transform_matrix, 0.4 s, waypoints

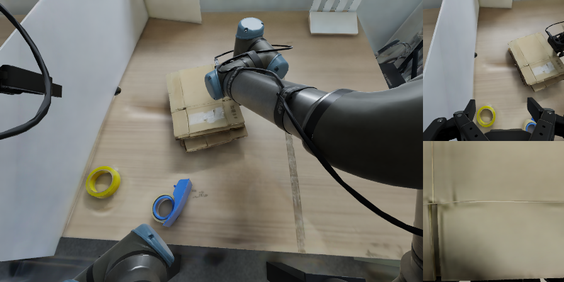R 674 -18 17, -3 10 -99, 96 27 0, 52. L 373 361 414, 48 1 -88, -2 -100 -2, 88. Camera 155 15 677, 44 7 -89, 7 -100 -5
right matrix: -0.269 0.963 -0.028 0.674 0.958 0.270 0.099 -0.018 0.103 0.000 -0.995 0.017; gripper: 0.052
left matrix: 0.876 -0.021 0.482 0.373 -0.026 -1.000 0.005 0.361 0.482 -0.017 -0.876 0.414; gripper: 0.088

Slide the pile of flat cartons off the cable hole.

right matrix: -0.264 0.964 -0.030 0.670 0.959 0.266 0.099 0.001 0.103 -0.002 -0.995 0.017
